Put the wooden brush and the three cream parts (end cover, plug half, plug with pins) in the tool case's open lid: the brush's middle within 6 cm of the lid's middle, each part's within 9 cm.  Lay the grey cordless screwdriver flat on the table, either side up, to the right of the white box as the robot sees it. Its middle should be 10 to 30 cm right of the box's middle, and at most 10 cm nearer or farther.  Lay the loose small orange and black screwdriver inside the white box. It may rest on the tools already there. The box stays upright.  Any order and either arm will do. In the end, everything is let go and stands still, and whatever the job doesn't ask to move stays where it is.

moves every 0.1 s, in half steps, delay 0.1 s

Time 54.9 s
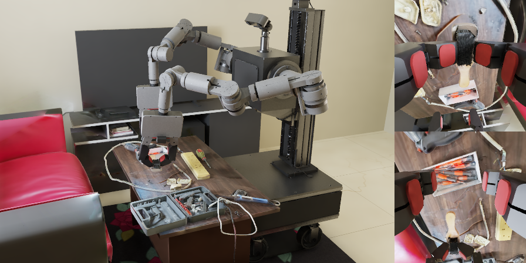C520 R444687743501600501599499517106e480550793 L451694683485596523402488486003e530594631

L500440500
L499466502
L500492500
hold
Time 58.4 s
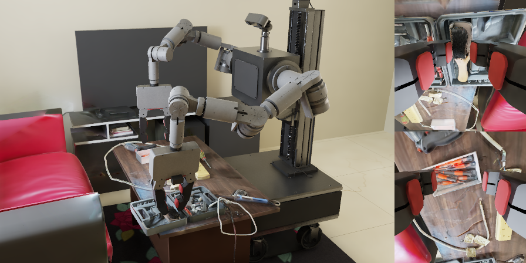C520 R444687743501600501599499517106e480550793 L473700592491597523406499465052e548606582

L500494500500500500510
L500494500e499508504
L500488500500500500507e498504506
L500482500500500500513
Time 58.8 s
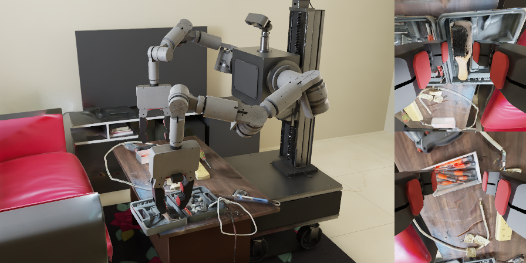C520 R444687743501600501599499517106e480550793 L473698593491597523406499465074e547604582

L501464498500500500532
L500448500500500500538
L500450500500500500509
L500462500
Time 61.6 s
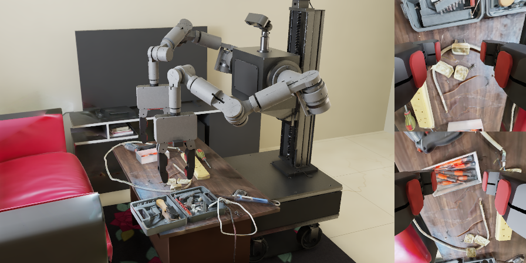C520 R444687743501600501599499517106e480550793 L475696650499600500403499475092e532610622

L500526500e504508484
L500526500500498500508e502504482
L502526501500498500492
L500524500
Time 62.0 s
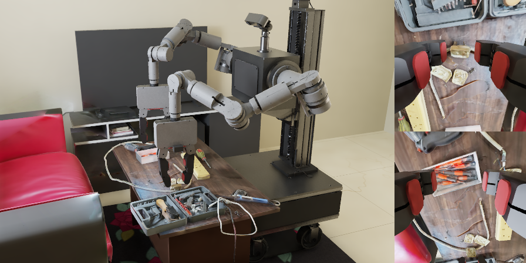C520 R444687743501600501599499517106e480550793 L475701649499600500404499473075e533612620

L500522500500500500492
L500516500500500500487
L500512500
L500510500500500500480
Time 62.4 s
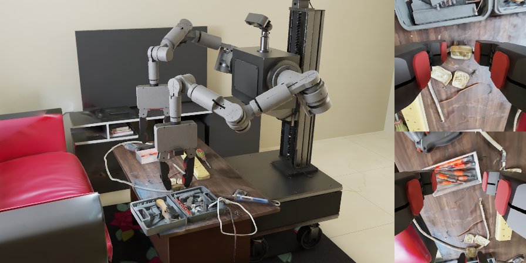C520 R444687743501600501599499517106e480550793 L475705650499600500404499473068e534615620

L500508500500500500476
L500504500500500500461
L500500500500500500460
L502500494501500498475
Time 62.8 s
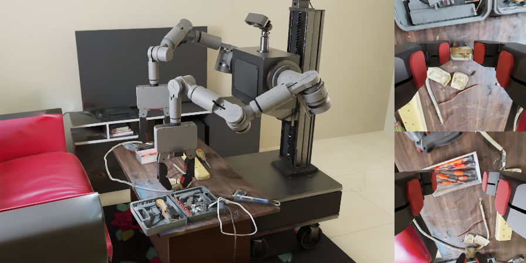C520 R444687743501600501599499517106e480550793 L475706649499600499404498473028e534615620

L499494497500500500486
L499494502500500500490
L499496502500500500490
L500492500500500500490
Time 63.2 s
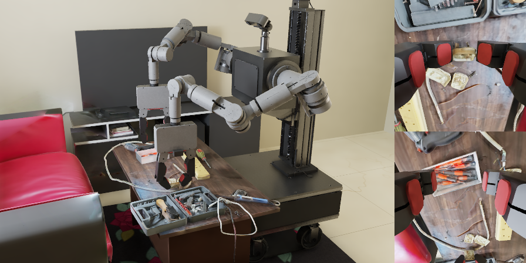C520 R444687743501600501599499517106e480550793 L475705649499600499404499473019e533614620

L500486500
L500464500
L500442500
L498432499
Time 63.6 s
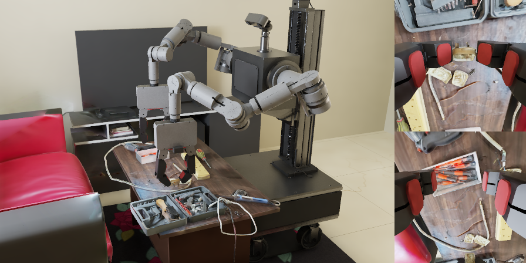C520 R444687743501600501599499517106e480550793 L475698649499600499404499473019e533610620

L500430500
L500458500
L500488500
hold
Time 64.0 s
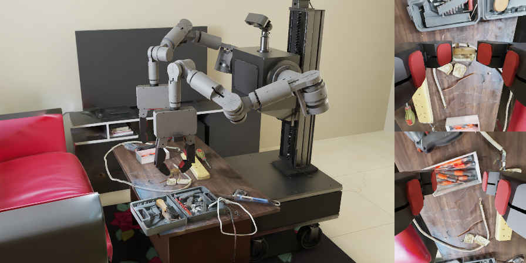C520 R444687743501600501599499517106e480550793 L475689649499600499404499473019e531605621

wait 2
L498500499e501502498
L496500492500504500490e500500494
L492502482499508502490e502498490
L487504472499512502490e501498485
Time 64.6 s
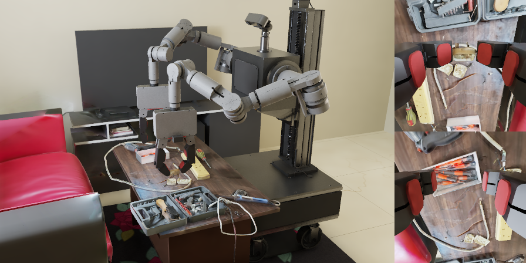C520 R444687743501600501599499517106e480550793 L475689648499600499403499475019e532604620

L486506463500516500490e502494484
L482506455500520500490e502492482
L479504448499522502490e502490477
L478504443499524502490e503490474
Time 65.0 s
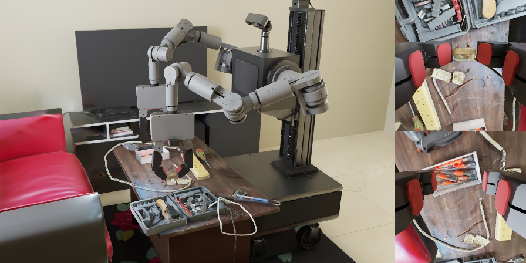C520 R444687743501600501599499517106e480550793 L472691640499600499401499488019e532603617

L478506437499524502490e505490474
L476504432499526504490e506490470
L480504427499528504490e507488469
L480502425499528502490e506484470
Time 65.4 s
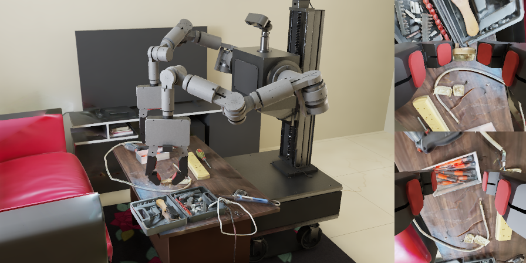C520 R444687743501600501599499517106e480550793 L467692626496600499400497507019e533601611

L480502420499528502490e507482475
L482500421499530504490e508486471
L486500421497528503490e509488469
L488498421497526503490e510486472
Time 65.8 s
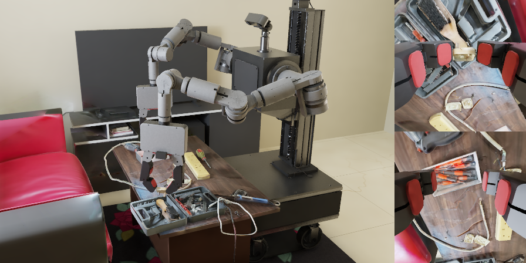C520 R444687743501600501599499517106e480550793 L463692607494600498405495531019e535597604

L489498426497526503490e510488472
L492498429497524503490e509490474
L494496434497522503490e511492474
L495496443497520503490e511492476
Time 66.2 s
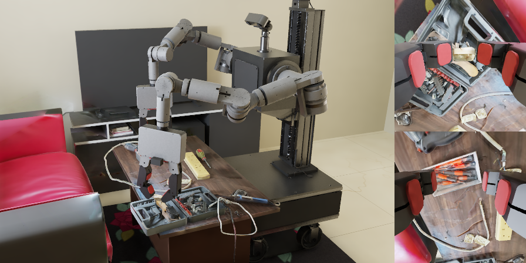C520 R444687743501600501599499517106e480550793 L461692592492600497413494548019e536595600

L497496450499516504490e509494480
L498498459499512502490e507494486
L501500468497508501490e503492492
L497498484497506501490e503498492
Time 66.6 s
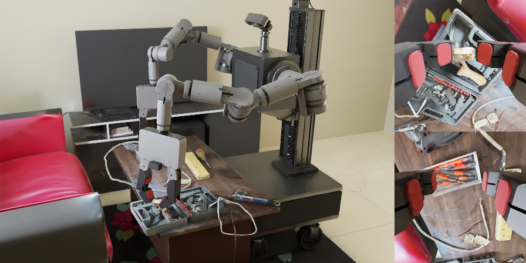C520 R444687743501600501599499517106e480550793 L461691584490599496417494556019e538593596

L498498495e500496500
hold
hold
hold
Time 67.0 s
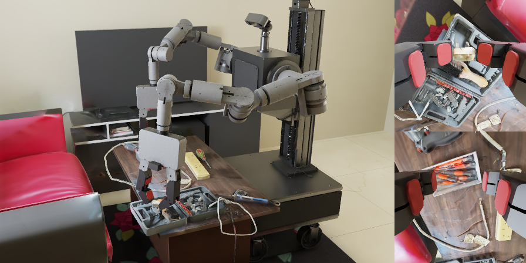C520 R444687743501600500599499517106e480550793 L461691582490599496418494557019e538593596

hold
L500510500
L500518500
L502522501
L500522500
L500524500
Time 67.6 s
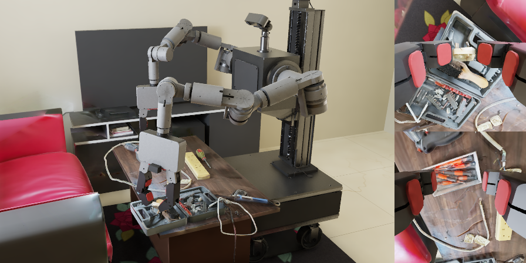C520 R444687743501600500599499517106e480550793 L460695584490599496418494558019e538595595

L500524500
L501524498
L501522498
L500516500
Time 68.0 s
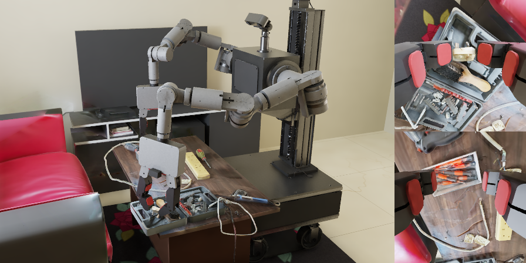C520 R444687743501600500599499517106e480550793 L460700583490599496418494557019e539599595

L503514499e499518508
L500510500e499516508
L501508498
L500502500500500500540
